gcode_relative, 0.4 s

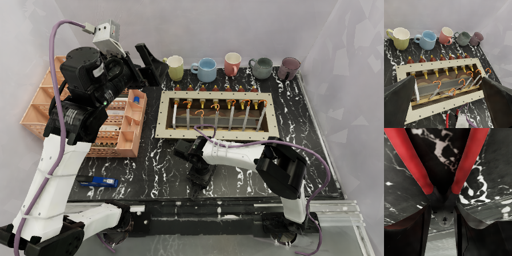R 137 26 18, -3 -4 -100, -44 -90 5, 31. L 333 156 451, 90 -41 -14, -33 -86 38, 91. Camera -94 31 847, 51 2 -86, 1 -100 -2

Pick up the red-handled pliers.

T1 G91 G1 X2.5 Y-13.2 Z-0.2 A0.1 B0.0 C16.8 S10.1
